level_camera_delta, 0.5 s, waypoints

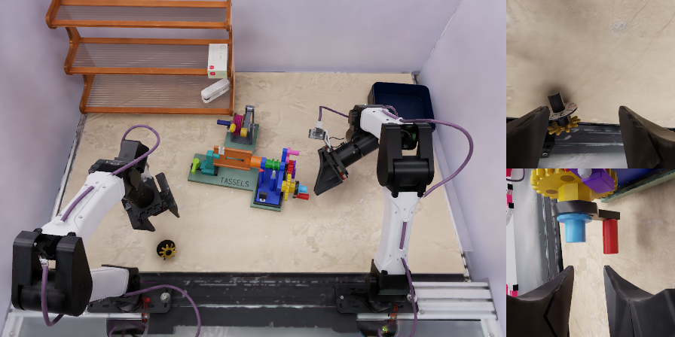R 185 892 432, -83 39 -39, 11 81 57, 29. L -224 896 343, 18 98 11, 88 -21 44, 69. Camera 966, 1 88 48, 100 -1 0

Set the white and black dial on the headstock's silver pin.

R500492494495500500499 L484496451454477485509
